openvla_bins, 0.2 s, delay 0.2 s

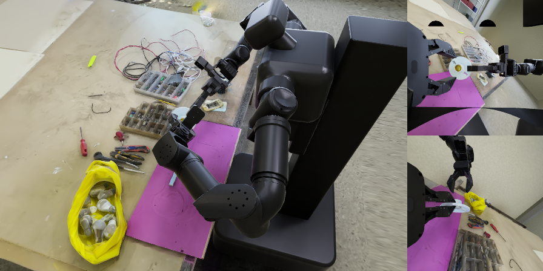R -54 -97 1157, -59 78 -21, -30 3 95, 9. L -84 -45 1081, -5 -25 97, 73 65 21, 65. Camera 995, 0 -66 -75

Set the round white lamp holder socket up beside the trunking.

128 128 128 128 128 128 0 128 125 137 128 127 128 155
